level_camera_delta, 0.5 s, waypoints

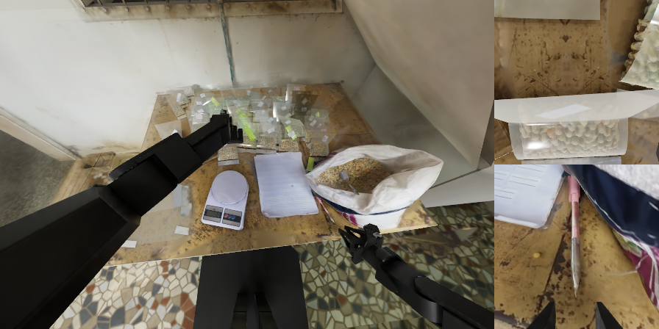R 348 603 82, -28 60 75, 94 -1 35, 24. L -91 563 448, -1 97 25, 100 -1 8, 99. Base. Camera 642, 0 86 51, 100 0 0

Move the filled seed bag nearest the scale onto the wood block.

R489516531500499500501 L501544503500500500499 B500500500
